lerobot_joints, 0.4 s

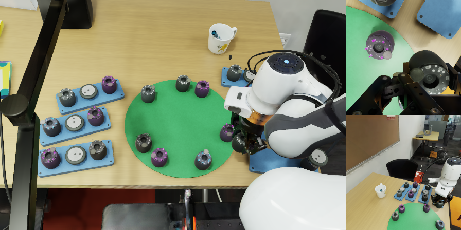R joints -61 43 33 -141 -83 157 -64, 380 -86 102, -2 -1 -100, -93 -36 2, 52. Camera -12 202 877, 53 -10 -84, -5 -100 9
{"j1.pos": -61.3, "j2.pos": 42.6, "j3.pos": 33.5, "j4.pos": -140.5, "j5.pos": -83.4, "j6.pos": 157.4, "j7.pos": -64.2, "grip.pos": 59}

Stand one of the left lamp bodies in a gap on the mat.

{"j1.pos": -54.2, "j2.pos": 52.0, "j3.pos": 31.3, "j4.pos": -133.7, "j5.pos": -92.1, "j6.pos": 155.8, "j7.pos": -61.1, "grip.pos": 14}
